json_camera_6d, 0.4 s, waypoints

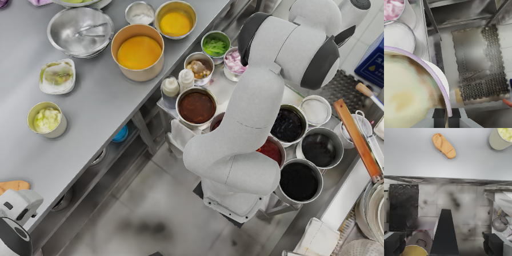R -441 258 913, 1 28 96, 59 -78 22, 78. L 465 -277 1285, -6 31 95, 73 -63 25, 3. Camera 1306, 0 -29 -96
{"right": {"position": [-0.441, 0.258, 0.913], "rotation": [-0.807, -0.563, 0.176, 0.590, -0.776, 0.223], "gripper": 0.078}, "left": {"position": [0.465, -0.277, 1.285], "rotation": [-0.678, -0.709, 0.193, 0.733, -0.631, 0.254], "gripper": 0.003}}

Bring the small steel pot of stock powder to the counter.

{"right": {"position": [-0.441, 0.258, 0.913], "rotation": [-0.807, -0.563, 0.176, 0.590, -0.776, 0.223], "gripper": 0.078}, "left": {"position": [0.318, -0.247, 1.236], "rotation": [-0.662, -0.716, 0.222, 0.747, -0.607, 0.271], "gripper": 0.000}}
